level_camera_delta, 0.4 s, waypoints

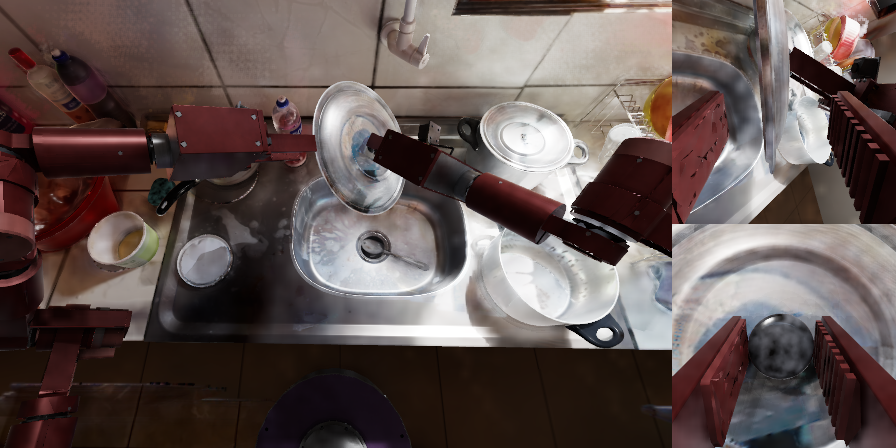R 72 402 294, -54 46 71, 74 66 13, 29. L -55 349 250, 83 45 34, 54 -79 -28, 43. Base. Camera 696, -1 93 37, 100 1 0

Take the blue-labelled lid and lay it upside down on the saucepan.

R502502500500500500471 L500500500500500500499 B500500500
